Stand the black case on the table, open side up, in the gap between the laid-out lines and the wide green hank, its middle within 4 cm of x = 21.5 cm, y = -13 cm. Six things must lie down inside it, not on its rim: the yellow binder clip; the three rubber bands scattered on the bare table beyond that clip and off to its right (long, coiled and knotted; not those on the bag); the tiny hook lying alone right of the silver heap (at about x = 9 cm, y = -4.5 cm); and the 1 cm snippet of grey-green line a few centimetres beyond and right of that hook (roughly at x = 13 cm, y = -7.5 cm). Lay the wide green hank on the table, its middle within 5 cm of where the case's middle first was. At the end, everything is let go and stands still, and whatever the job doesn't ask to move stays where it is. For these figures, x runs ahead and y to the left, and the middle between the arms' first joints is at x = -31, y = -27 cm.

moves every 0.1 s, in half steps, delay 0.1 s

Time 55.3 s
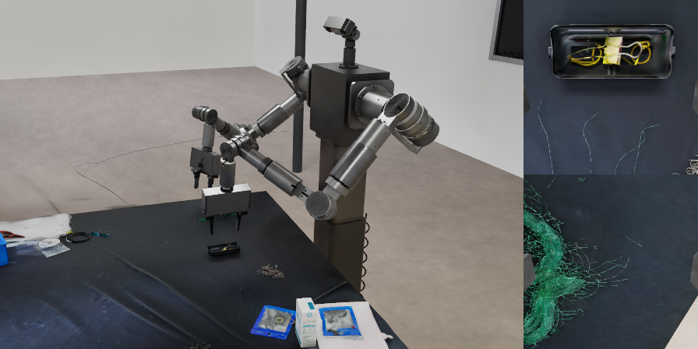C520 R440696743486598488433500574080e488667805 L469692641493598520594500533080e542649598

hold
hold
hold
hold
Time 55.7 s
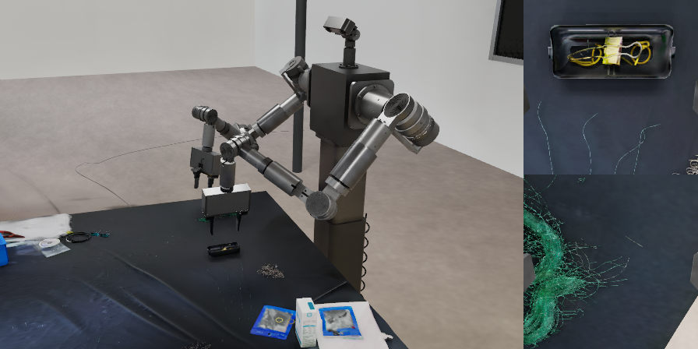C520 R440696743486598488433500574080e488667805 L469692641493598520594500533080e542649598

hold
hold
hold
hold
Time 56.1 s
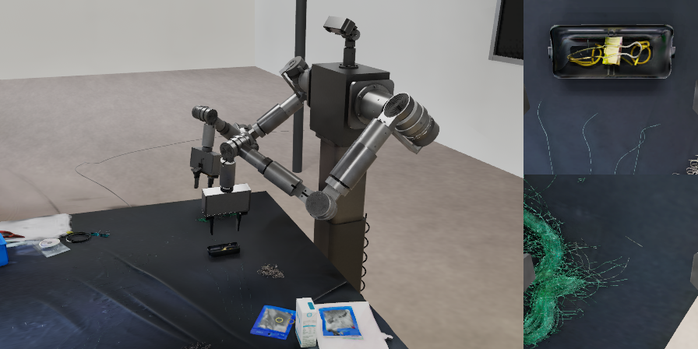C520 R440696743486598488433500574080e488667805 L469692641493598520594500533080e542649598

done
